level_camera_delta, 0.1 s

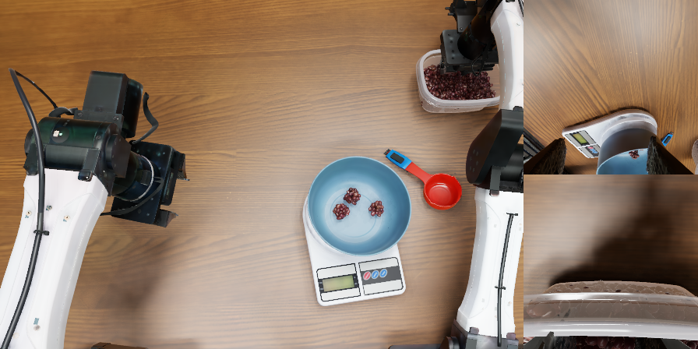R 354 862 508, -2 100 8, 100 2 6, 31. L -133 703 212, 29 95 9, 21 -15 97, 48. Camera 912, -1 95 33, 100 1 0

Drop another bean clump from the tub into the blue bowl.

R499514494496500498501 L500500500500500500500
